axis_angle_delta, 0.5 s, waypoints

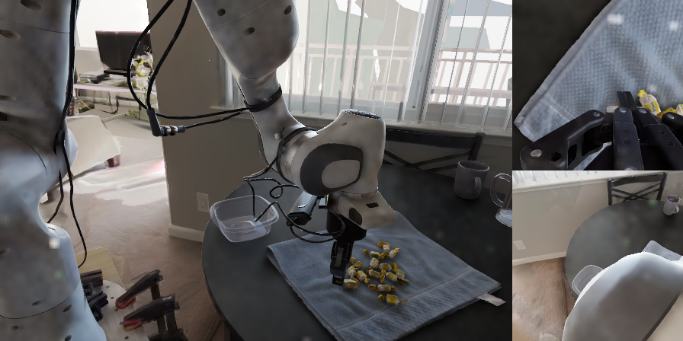R 495 -153 51, -3 -1 -100, 84 54 -3, 3. Camera 48 -503 531, 52 75 -41, 83 -56 2

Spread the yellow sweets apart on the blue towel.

position: 0.8 -0.2 -1.9; rotation: 0.38 -0.67 0.64 2.1; gripper: 0.0
